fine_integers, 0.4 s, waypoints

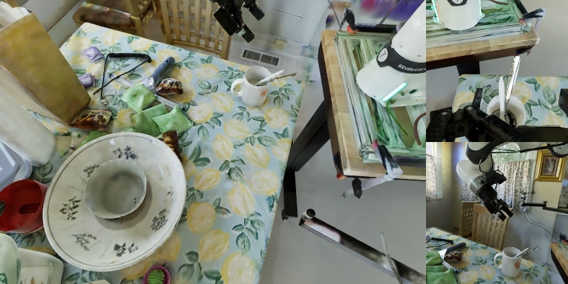R 421 33 250, -76 25 -60, 28 96 4, 87. Camera 498 535 621, 2 -45 -89, -100 -7 1
42064,3303,24958,-2882,-21998,-1999,8742

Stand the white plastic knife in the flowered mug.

done
